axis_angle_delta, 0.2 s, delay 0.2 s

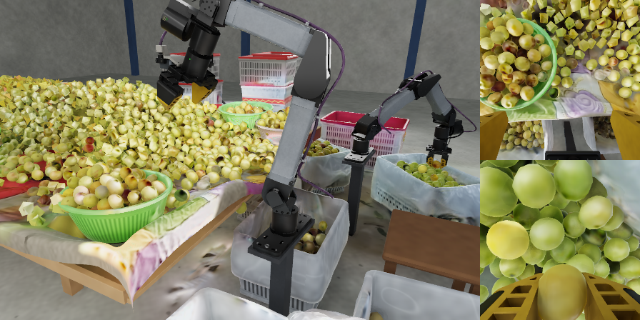R -266 -733 257, -4 -4 -100, -100 2 4, 29. L 271 396 670, 47 0 -88, 0 -100 0, 93. Camera -302 1019 823, 51 -79 -34, -84 -54 0

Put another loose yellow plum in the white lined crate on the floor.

right position: -1.0 -0.7 -3.2; rotation: -0.77 0.51 0.39 1.8; gripper: 2.6
left position: 0.0 0.0 0.0
